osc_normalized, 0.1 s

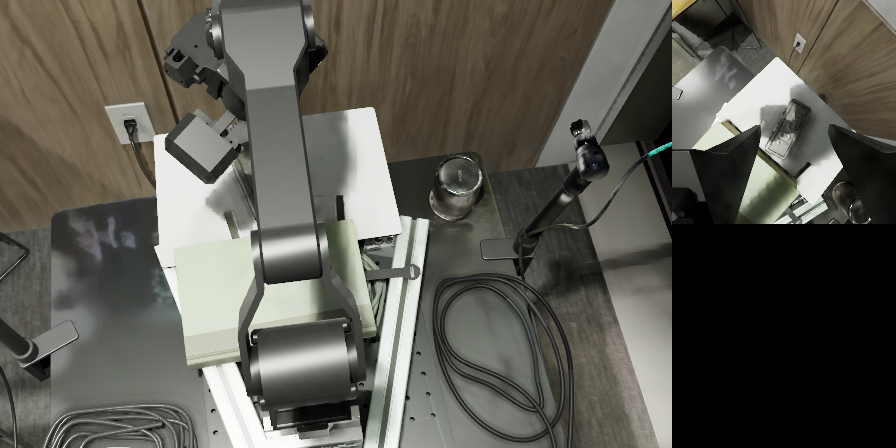R 280 41 233, 34 23 -91, 71 -70 9, 63. Camera -196 -1 904, 44 -6 -89, -13 -99 0

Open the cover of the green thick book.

[-0.053, 0.029, -0.051, -0.043, 0.079, 0.139, -0.29]
